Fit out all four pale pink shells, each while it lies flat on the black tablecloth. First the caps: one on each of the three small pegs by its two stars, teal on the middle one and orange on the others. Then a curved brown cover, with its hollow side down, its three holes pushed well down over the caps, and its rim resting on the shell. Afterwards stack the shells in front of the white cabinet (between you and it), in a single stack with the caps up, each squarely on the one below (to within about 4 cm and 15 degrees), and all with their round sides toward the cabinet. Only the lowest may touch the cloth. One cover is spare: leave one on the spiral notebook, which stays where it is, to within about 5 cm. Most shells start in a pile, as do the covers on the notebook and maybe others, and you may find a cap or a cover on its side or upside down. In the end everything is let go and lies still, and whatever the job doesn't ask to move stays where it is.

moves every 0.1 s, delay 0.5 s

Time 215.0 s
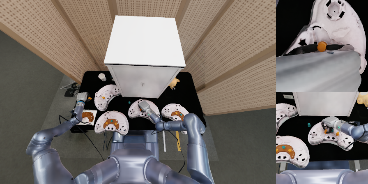C568 R511712281476593473453514587017e575612243 L377708310516598508460499592016e390611228

L536498515500505499490
L536498515500505499490
L536499514500505500490
L536499515500505500490
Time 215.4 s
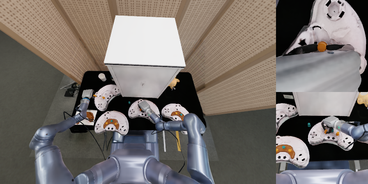C568 R511712281477593473453514587017e575612243 L390706317517598506467499594016e394609233

L534501513500505499490
L529502511499504499490
L523502508499503500490
L520503507500503500490
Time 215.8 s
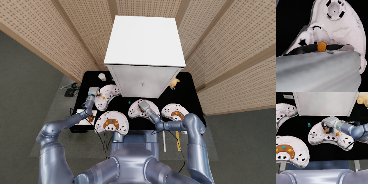C568 R511712281477593473453514587017e575612243 L403705322517598505474500596016e399609238

L516504505500503500490
L514504504
L512503503500502499490
L510503502
